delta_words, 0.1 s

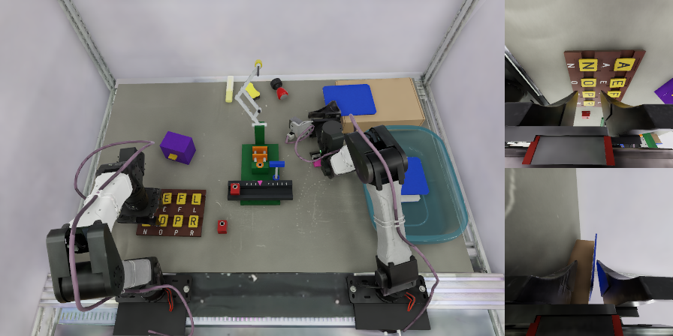R 228 908 735, -4 12 99, -1 -99 12, 44. L -306 904 363, -13 99 1, 3 -1 100, 49. Camera 959, -3 87 49, 100 4 0

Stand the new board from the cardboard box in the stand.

R up 10 away 2 tipaway 1 tipleft 1 open 1 L right 0 tipaway 0 close 1
